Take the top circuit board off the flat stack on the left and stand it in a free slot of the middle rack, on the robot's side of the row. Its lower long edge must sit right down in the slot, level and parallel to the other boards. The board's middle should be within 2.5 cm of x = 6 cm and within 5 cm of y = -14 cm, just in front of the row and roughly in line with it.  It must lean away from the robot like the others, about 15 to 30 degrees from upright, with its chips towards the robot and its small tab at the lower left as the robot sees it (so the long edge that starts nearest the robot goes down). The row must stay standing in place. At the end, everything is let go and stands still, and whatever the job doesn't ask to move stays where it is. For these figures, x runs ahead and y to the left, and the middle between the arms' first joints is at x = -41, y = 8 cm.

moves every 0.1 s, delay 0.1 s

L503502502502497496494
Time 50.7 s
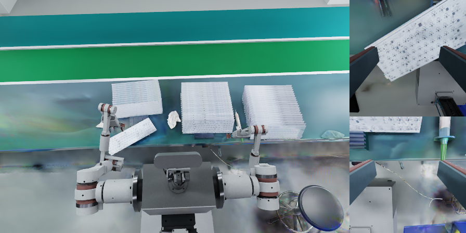C560 R600824400498596529600501503078e619813324 L398822409503600501600497506078e395801346

R502498502 L505503504503494491494
R502499502 L509506506505491485483
R501499501 L512508509507488481486
L513510508507486480479
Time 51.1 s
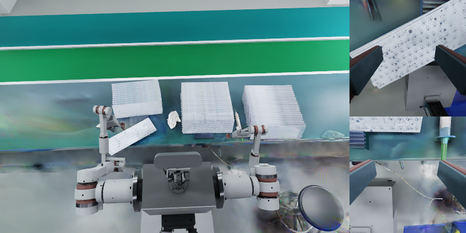C560 R600824400498596529600501503078e618813324 L402824413519598509597480514066e399804343

R501499501 L513509508507486480486
L513509508507487480479e529510481
L513509509507487480487e529509480
L513509508507487480481
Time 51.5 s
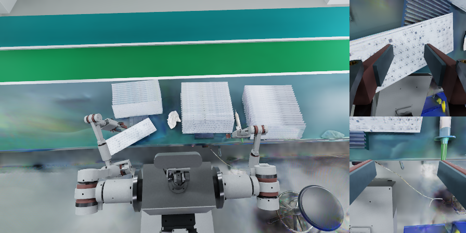C560 R600824400498596529600501503078e618813324 L409827417543586527582450528040e409808335

L511510507506487480488
L511510507506488481481
L511510507506488483488
L511511507505489484486e514507474
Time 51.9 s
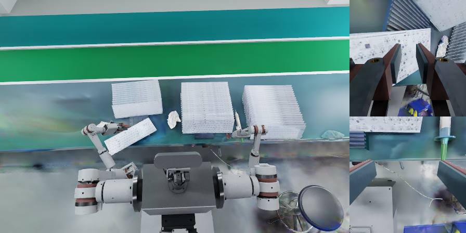C560 R600824400498596529600501503078e618813324 L414830422559567546559426533018e420811327

L511511507505490484493e509507473
L507514505503493489490
L507515504502495493500
L505512504501497496500
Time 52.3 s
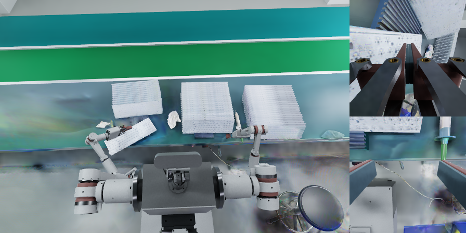C560 R600824400498596529600501503078e618813324 L419835426564551558539414533000e425813318

L503510502e487506487
L499505502e484506489
L497504498
L498500499
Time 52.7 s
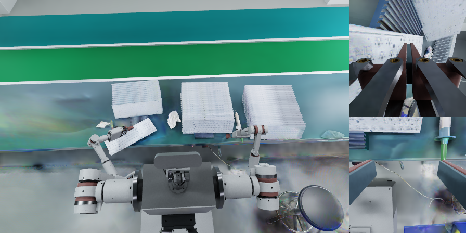C560 R600824400498596529600501503078e618813324 L420839427564549559536413533000e424814314

L498499500
L497500500
hold
L499506499
L499512499500501501500
L499513498e487504489
L499511499e485505487
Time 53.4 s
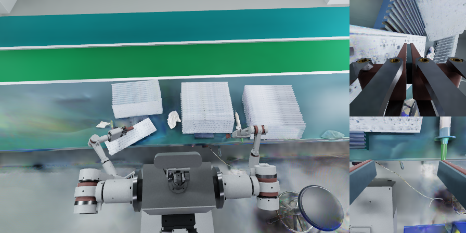C560 R600824400498596529600501503078e618813324 L420841427564549559537413533000e423815313

L499514498
L501508498
L502502498
L506501495e493503486
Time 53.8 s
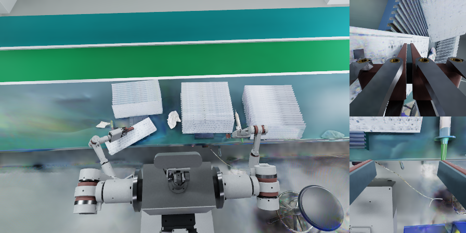C560 R600824400498596529600501503078e618813324 L420844427564549560536413532000e420816310

L509501493e492504482
L506503493
L506502495
L507501495
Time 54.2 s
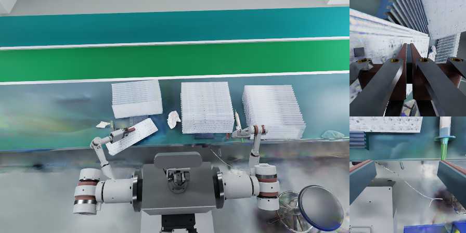C560 R600824400498596529600501503078e618813324 L423844426564549560536413532000e418817305

L508501494e493502486
L505502496e487503486
L503503495
L504501495
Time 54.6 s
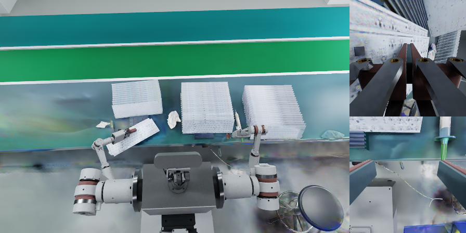C560 R600824400498596529600501503078e618813324 L425844424564548560536412532000e417817301

L503501496
L502495498e490501493
L500487500e486502495
L499487498
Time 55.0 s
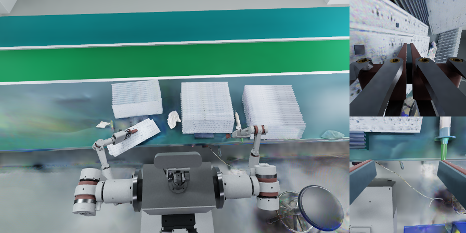C560 R600824400498596529600501503078e618813324 L427843422564549559536413533000e416818299

L500487499
L500493500
hold
L500501500
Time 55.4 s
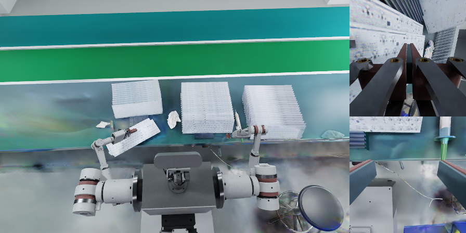C560 R600824400498596529600501503078e618813324 L427839422564549559537413533000e414818298

L500502500
L500500500
L500500500
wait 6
L487498483503501494500
L475495467506501488500
L487496460508495486500
L511492460510491483500
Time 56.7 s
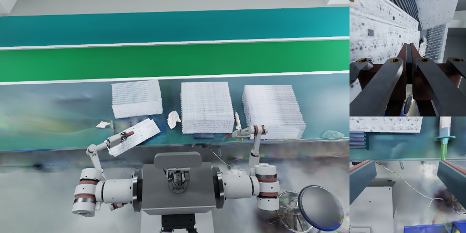C560 R600824400498596529600501503078e618813324 L422837414569537562527407526000e414817290

L521494461508485485514
L519497463506480489508e563474432
L518501467506479492512e559467436
L516508470505479494505
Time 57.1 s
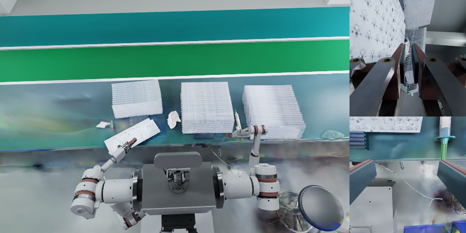C560 R600824400498596529600501503078e618813324 L430834399557515581505401515008e436810266

L514510478504481495511
L512514480502483497509e497473445
L509520486501485498508e492481462
L508528488501487498500
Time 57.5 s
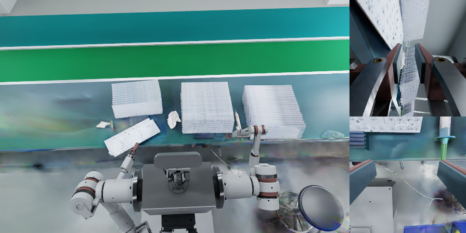C560 R600824400498596529600501503078e618813324 L433836392533507594497400508018e446798245

L503521498501493499500
L499514505e479509499
L492506514e466514500
L492502518
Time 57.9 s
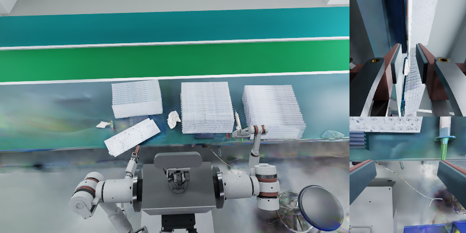C560 R600824400498596529600501503078e618813324 L434846391522506597495400507021e442798241

L491499518
L491499516e470512506
L495497510500500500493e467508499
L500495504500501500493
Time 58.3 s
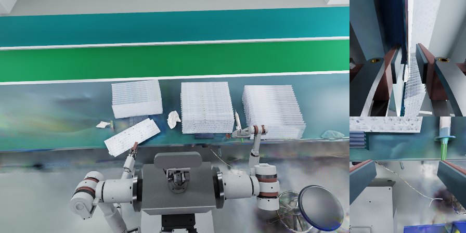C560 R600824400498596529600501503078e618813324 L430846398522506597495400507020e431802243

L501498501500501500481
L500499500500500500485
L500500500500500500494
hold
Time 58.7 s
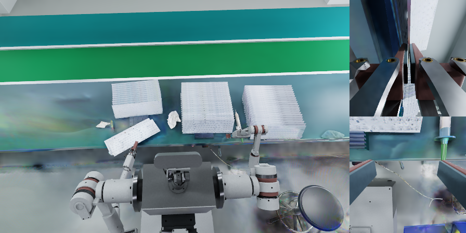C560 R600824400498596529600501503078e618813324 L430844399523505597495400506003e427803242

hold
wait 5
R490492502498496502500 L502491497504500502498
R480485504497492505500 L504483494508500504498
R466474509495488508488 L514475491513503506498e509497499
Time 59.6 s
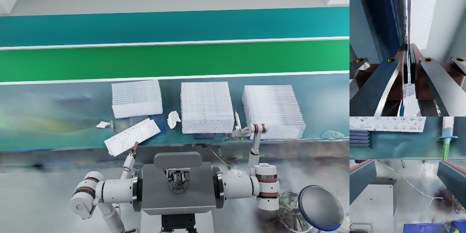C560 R597822400495596527600504507078e617811329 L431843398524503597497400503003e429803242

R455467510493484510488 L523467489517506507498e500500500
R451463514494483510483 L533470490517511504498
R452463513493483510490 L539476491515514502498
R451464512493482511486 L542478493514516502498e470514515
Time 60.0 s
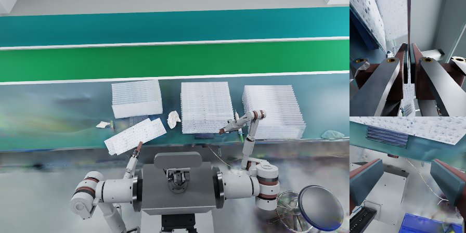C560 R579809402477597512594519528061e607804349 L443831394536483592504402480003e429804244

R451464511493482511491 L544478493513517502498e465516519
R450466510493482511488 L545478493513518502498
R448467510493482511492 L544478493514517501498
R446471509492482511489 L544479493514517501498
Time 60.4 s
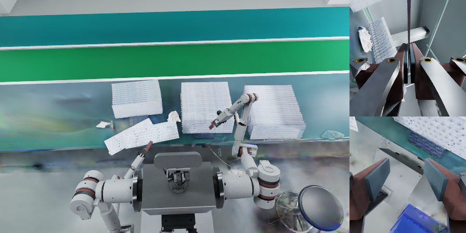C560 R558795406461592492579538548045e593793366 L462822391558468575499408461003e418810252

R445475509492481512494 L544479494514517501498
R443481508491480512494 L544478494514517501498
R442486507491480512500 L544478493514517501498
R441492505491481511500 L537481494512515501498
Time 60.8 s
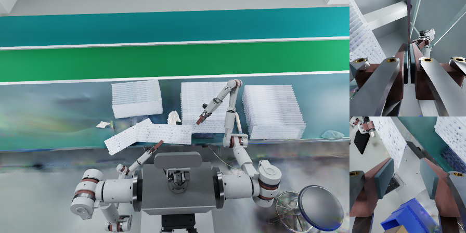C560 R534786408452582468555557561036e579781375 L481813388575456550488417445003e412815267

R441497504491481511500 L530485496510512501498
R450500503493483510500 L521489498507508501498
R459499503494486508500 L516491498505506501498
R470499502495491505500 L508496499503503500498
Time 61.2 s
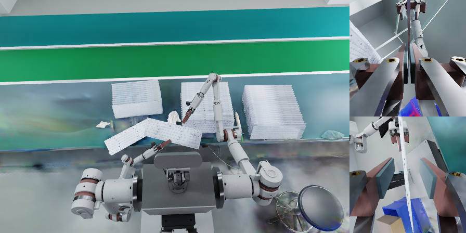C560 R512785409452569446528571565035e569771380 L493807387582453532480424438003e410818280

R479499501497494503500 L502498500
R490500500499496502500
R498499500
hold
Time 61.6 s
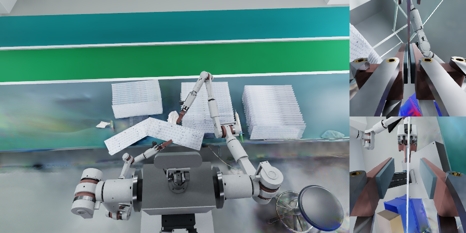C560 R504785410454565439520574564035e565765382 L494807387583452529479425437003e410818282

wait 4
R495507496499501500500
R490514492498501499500
R489517488499500499487
R489516487500500500487
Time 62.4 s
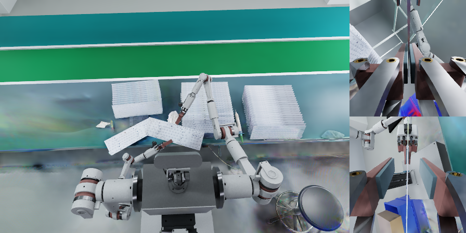C560 R502788407454564439520575563033e564767381 L494807387583452529479425437003e410818282

R491512489500500500482
R494508492500500500489
R497504496500500500482
R499501499499500500487
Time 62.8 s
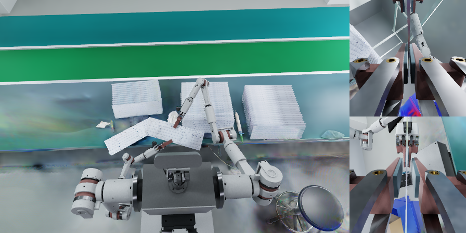C560 R499792403453564439520575563013e562772377 L494807387583452529479425437003e410818282

hold
hold
hold
hold
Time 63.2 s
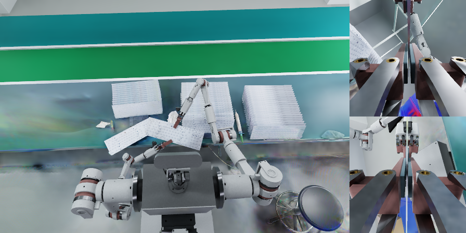C560 R499792403454564438520575563002e562772377 L494807387583452529479425437003e410818282

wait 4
L500500500500500500516
L500500500500500500516
L500500500500500500514
hold
hold
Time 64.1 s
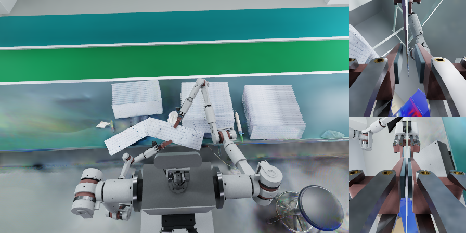C560 R499792403454564439521575563002e562772377 L494807387583452529479425437017e410818282

hold
hold
L496502499500500500513
L493504498500500500513
R508503502503499499498 L485508494500500500515
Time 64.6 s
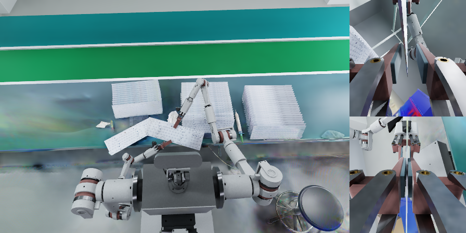C560 R499792403454564439521575563002e562772377 L494806386583452529479426437021e410818282

R515505503505497499498 L478511489500500501508
R532510507510495498498 L477509481500500501511
R546515511514493497498 L477505475500500500508
R551517513516492497498 L484503479500500500507
